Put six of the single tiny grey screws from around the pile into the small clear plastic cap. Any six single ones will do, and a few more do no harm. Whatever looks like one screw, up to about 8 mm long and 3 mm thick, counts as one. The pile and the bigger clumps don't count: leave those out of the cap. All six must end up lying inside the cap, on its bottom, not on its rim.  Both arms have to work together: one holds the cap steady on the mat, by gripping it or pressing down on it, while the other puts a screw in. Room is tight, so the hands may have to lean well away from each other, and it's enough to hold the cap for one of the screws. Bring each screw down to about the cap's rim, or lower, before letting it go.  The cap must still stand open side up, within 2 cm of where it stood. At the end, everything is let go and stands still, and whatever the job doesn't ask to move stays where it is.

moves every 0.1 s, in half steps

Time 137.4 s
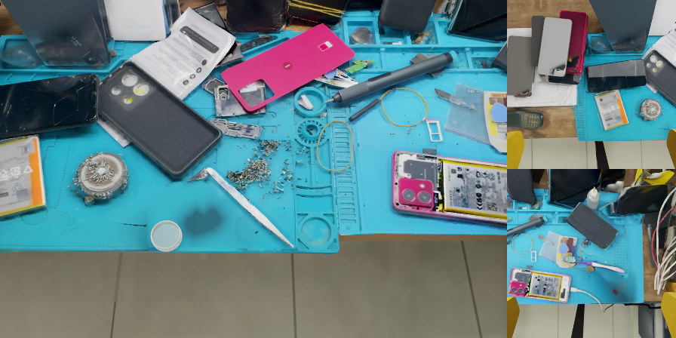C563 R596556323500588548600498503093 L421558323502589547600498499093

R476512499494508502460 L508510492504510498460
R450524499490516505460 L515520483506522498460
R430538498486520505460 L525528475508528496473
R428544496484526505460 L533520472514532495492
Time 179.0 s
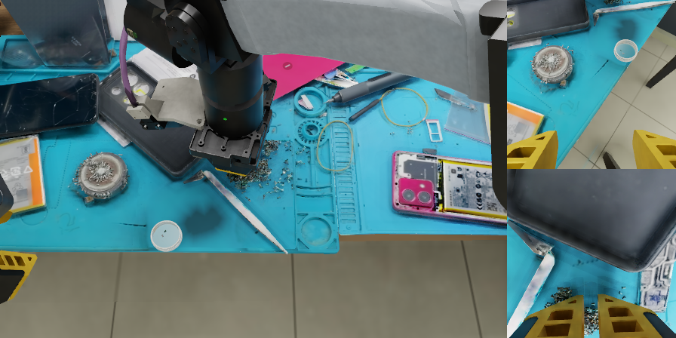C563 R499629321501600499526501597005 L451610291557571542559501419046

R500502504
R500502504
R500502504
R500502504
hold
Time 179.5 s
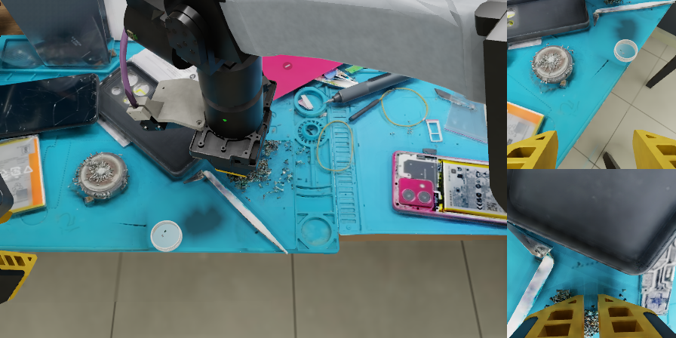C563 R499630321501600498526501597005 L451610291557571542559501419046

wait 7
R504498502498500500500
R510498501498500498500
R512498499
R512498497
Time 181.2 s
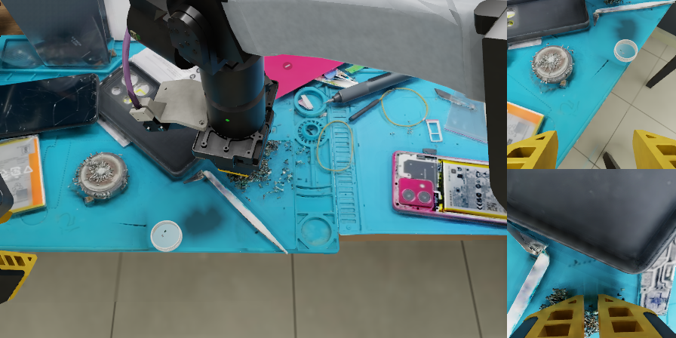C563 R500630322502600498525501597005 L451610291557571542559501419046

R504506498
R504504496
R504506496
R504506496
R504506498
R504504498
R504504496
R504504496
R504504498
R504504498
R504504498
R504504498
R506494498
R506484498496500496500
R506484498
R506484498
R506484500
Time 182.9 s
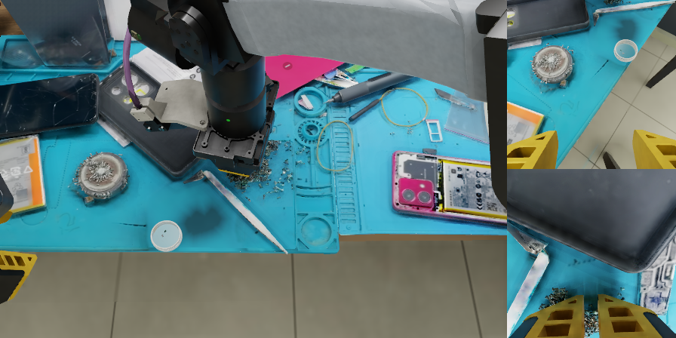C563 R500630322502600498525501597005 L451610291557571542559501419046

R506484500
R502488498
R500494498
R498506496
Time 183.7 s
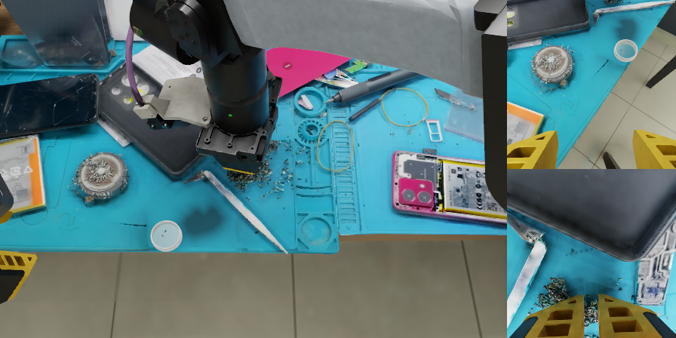C563 R502629322505600496525503597005 L451610291557571542559501419046

R494512500
R494510500
R494510500
R494510500
R494510500
R494510500
R496508500
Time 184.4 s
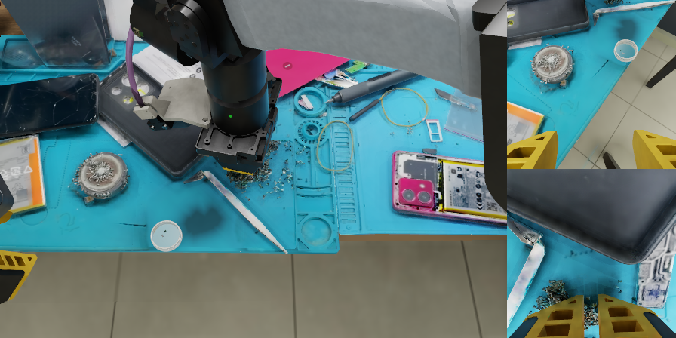C563 R502630322504600496525502597005 L451610291557571542559501419046

R498508502
R500508500
R500506500
R500506500
R500506500
R500506500
R500506500
R500506500
R500506500
R500496500
R500482500
R500482500
R496484502
R492484500502500504500
R488486501504500504500
R488488501504500504500
R490492503504502504500
R488496503504502504500
R490500501
R492500500
R492498498
R492500500
R492498500
R492500498
R492498498
R492498500
R492500498
R492500498
R492500500
R492500500
R492498498
R492498498
R492480500
R492460500
R492460500
R488460501502500506500
R490470501
R490478501
R492484500
R492486500
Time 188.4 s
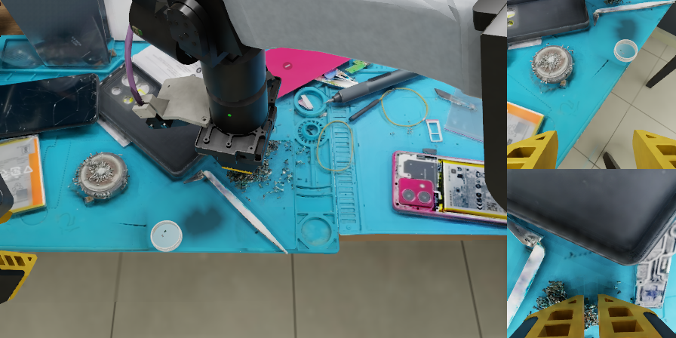C563 R501630322504600497525502597005 L451610291557571542559501419046

R492492500
R494498500
R494500498
R494498498
R496498496
R496498496
R496498496
R496498496
R496498496
R496498496
R496498496
R498498496
R498498496
R496498496
R496498496
R496498496
R498492496
R498486496
R498488496
R498490496
R496494498
R496496498
R496496496
R498496496
R498496496
R498496496
R498496496
R498496496
R498496496
R498496496
R498496496
R498496496
R498496496
R498496496
R498496496
R498474496
R498452496
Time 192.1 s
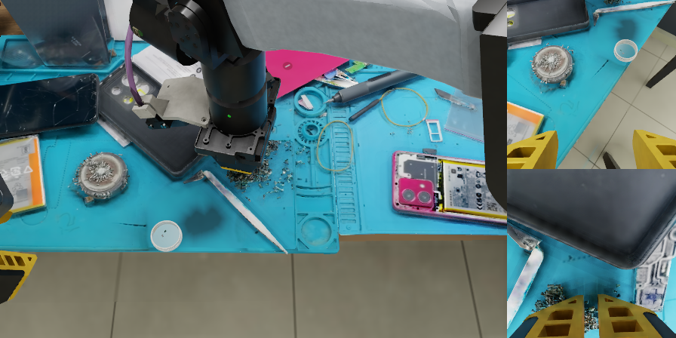C563 R501630322503600497525502597005 L451610291557571542559501419046

R496448496502502502495
R494444498504502504495
R496448496
R496448496
R496456496502500504508
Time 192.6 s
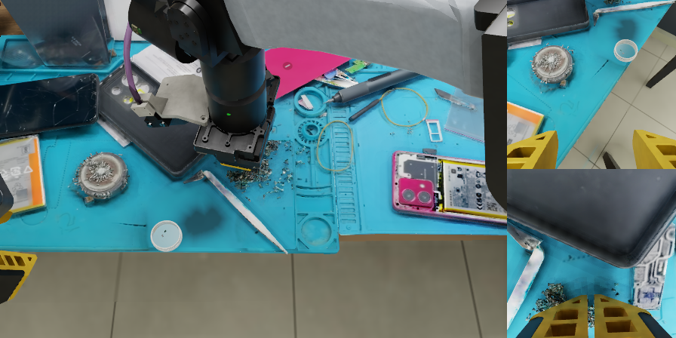C563 R501629322503600497525502597000 L451610291557571542559501419046

R496462496502500504508
R496468496502502504508
R496470496
R496476496
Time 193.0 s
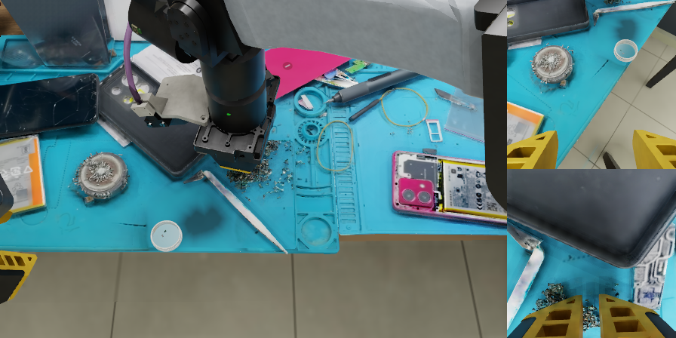C563 R501630322503600497525502597007 L451610291557571542559501419046

R496482496
R494482496
R494480498504500506500
R494478498504500504500
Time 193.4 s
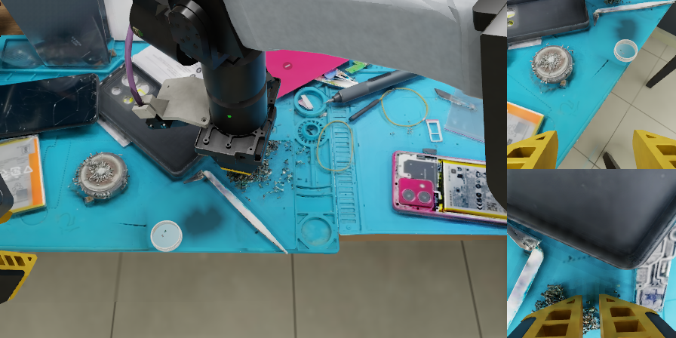C563 R501630322503600498525502597007 L451610291557571542559501419046

R494478498
R494478498
R494478498
R494478496
R494480496
R496480498
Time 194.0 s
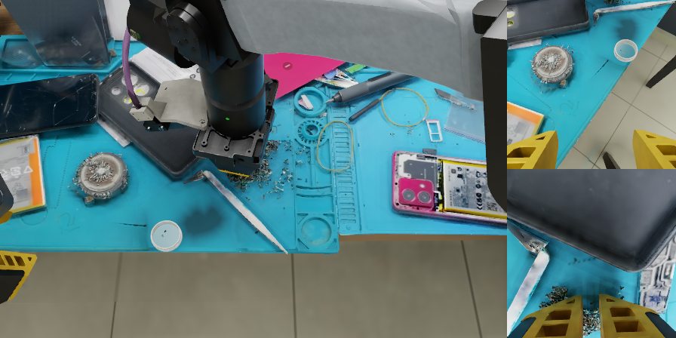C563 R500630322503600498525501597007 L451610291557571542559501419046

R498480502
R500482504
R502486502
R502494502
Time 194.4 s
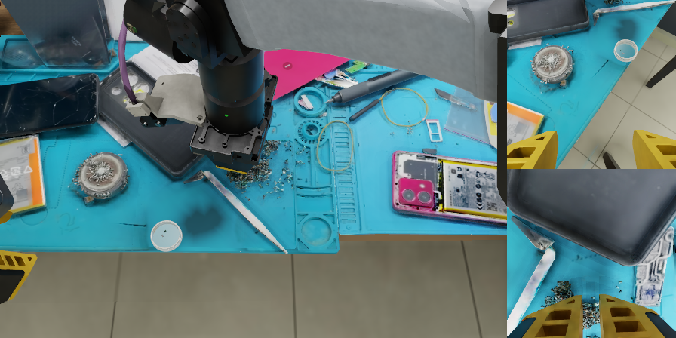C563 R500628322501600499525501597007 L451610291557571542559501419046

R504498502
R504500500
R504500500
R504500502
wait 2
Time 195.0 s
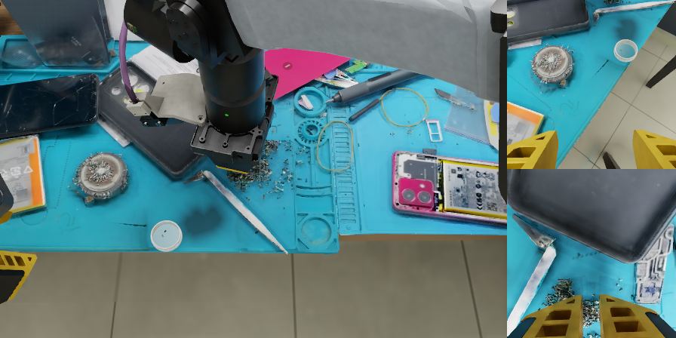C563 R500628321501600499525501597007 L451610291557571542559501419046

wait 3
R500504502
R502510504
R502512504
R502516504
R502518504
R502520504
R502520504
R502520504
R502520504
R502520504
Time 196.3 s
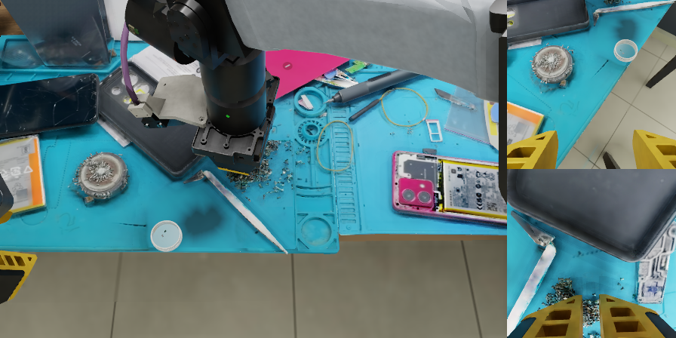C563 R500628321502600498525501597007 L451610291557571542559501419046

R500518504
R498512504
R498508502
R500508500
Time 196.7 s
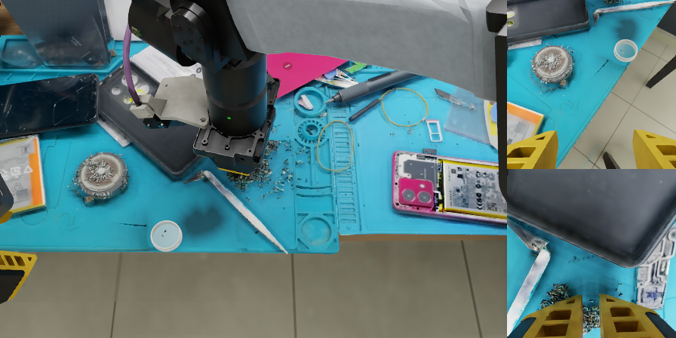C563 R500629322501600499526501597007 L451610291557571542559501419046

R502506498
R500504500
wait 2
R504502498
R506502498498500498500
R504508498
R504510498
R502510498
R502510498
R502510498
R502510498
R502510498
R502510498
R504510498
R502510498
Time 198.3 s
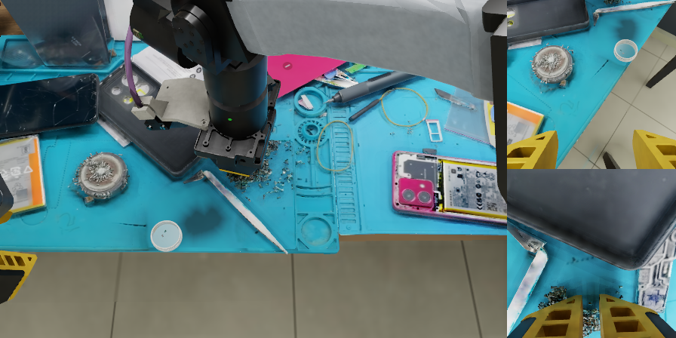C563 R500630322501600499525501597007 L451610291557571542559501419046

R502506498
R502504498
R502504498
R502504498
R502504498
R502504498
R502504498
R502504498
R502504498
R502504498
R502504498
R502502498498500498493
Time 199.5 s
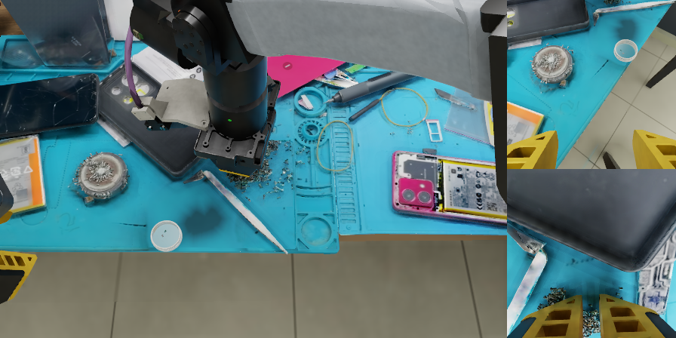C563 R500630322501600499525501597007 L451610291557571542559501419046

R500500498498500498493
R500474496
R500448496
R487436481498516500500
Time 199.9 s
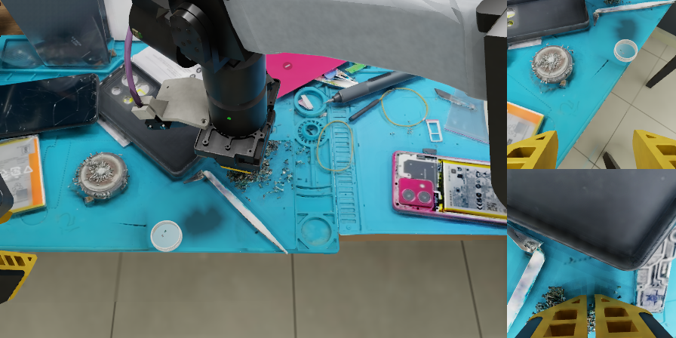C563 R501630322503600498526501597001 L451610291557571542559501419046

R472424465500532502500
R457428448502544504500
R442432429502546504500
R442438427502544504500
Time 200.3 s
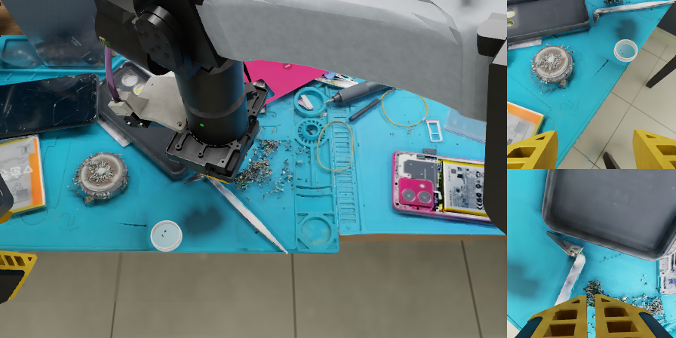C563 R495625315503600498540500591001 L451610291557571542559501419046

R442446429502546504500
R446456435500548504500
R451466439500546502500
R463470452500538502500
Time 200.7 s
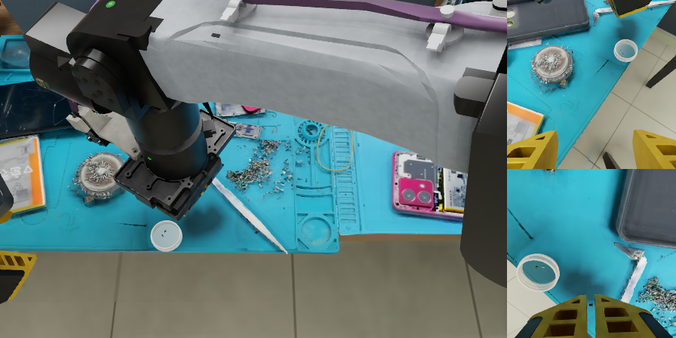C563 R486623306502600499556499583001 L451610291557571542559501419046

R470474458500536502500
R474476465500536504500
R474478469500534504500
R474478471502530506500
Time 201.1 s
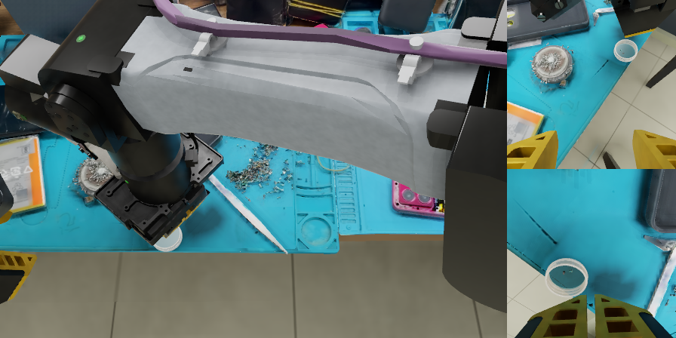C563 R484624301504600499567499574001 L451610291557571542559501419046

R473476473502526506500
R477472481502520508500
R479478489502516508500
R482482495502514508500
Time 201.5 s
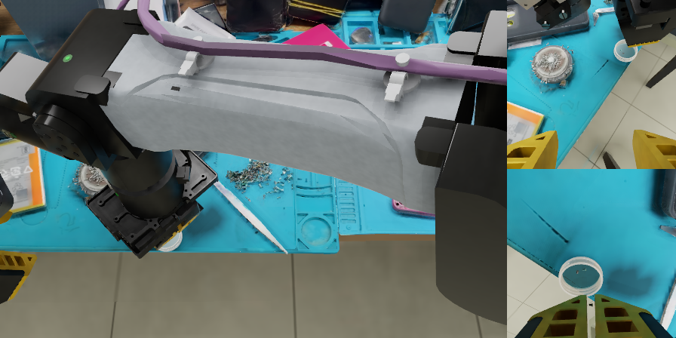C563 R482625299504600499573498569001 L451610291557571542559501419046

R484486495502512508500
R484492495502512508500
R484492495502510508500
R484488495500508508500
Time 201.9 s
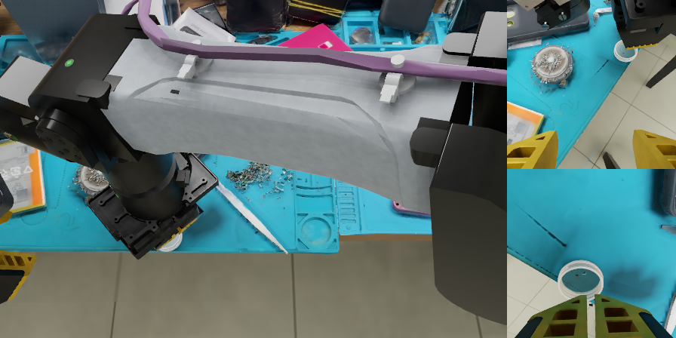C563 R482626299504600499575498566001 L451610291557571542559501419046

R484484495500506508500
R484484495502504508500
R484482495502504508500
R486482495502504508500
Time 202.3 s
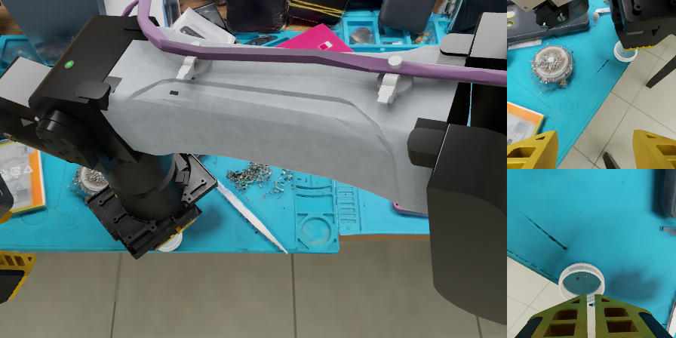C563 R482626299504600499576498565001 L451610291557571542559501419046

R488482495500504508500
R490482495500502506500
R492482496
R494482498
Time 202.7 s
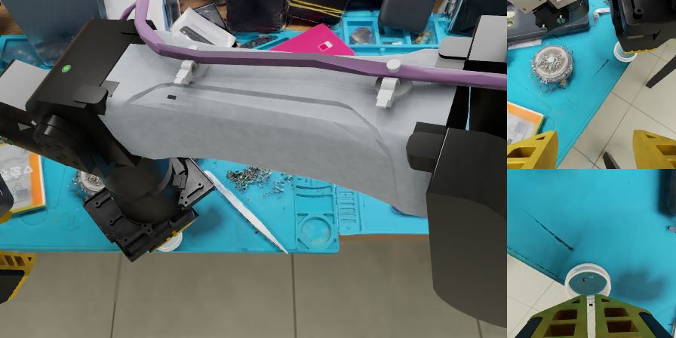C563 R481626298503600499577499564001 L451610291557571542559501419046

R494484500
R494484502
R496484502
R496484502
R496484502
R496484502
R496486502
R498488502
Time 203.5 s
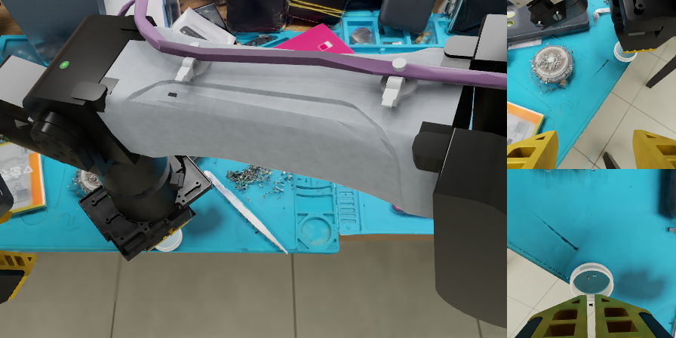C563 R480625298501600499577500564001 L451610291557571542559501419046

R502494500
R504500500
R506502500
R506504498
R506504498
R506504500
R506504500
R506504498
R506504500
R506504500
R506510498
R508516498
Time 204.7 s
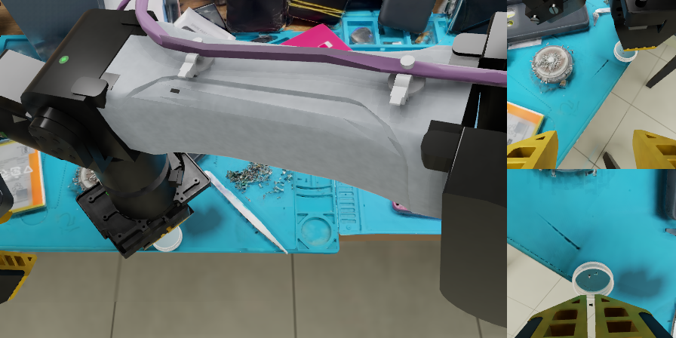C563 R480624298500600499577500564001 L451610291557571542559501419046

R510520495
R506516498
R496512502
R488510505504500506500
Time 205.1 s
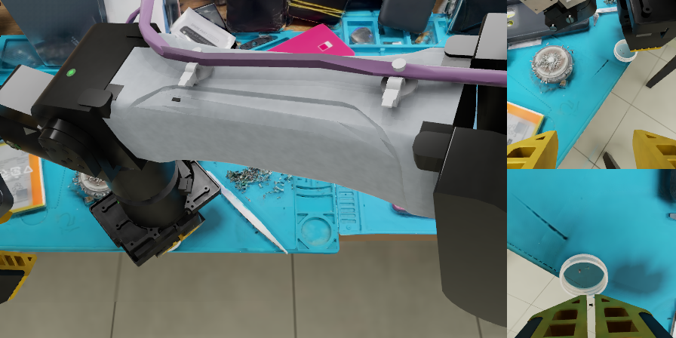C563 R483627297504600498577498564001 L451610291557571542559501419046

R484508507504500508500
R486508507504500508500
R486504507504500508500
R486504505504500508500
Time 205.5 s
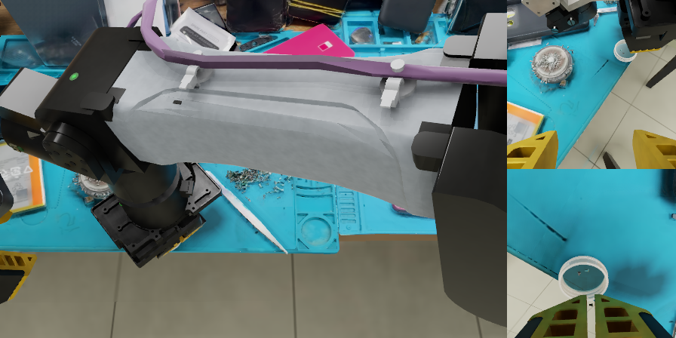C563 R483627297504600498577498564001 L451610291557571542559501419046

R484502507504500508500
R484502507502500506500
R488502505
R490502503
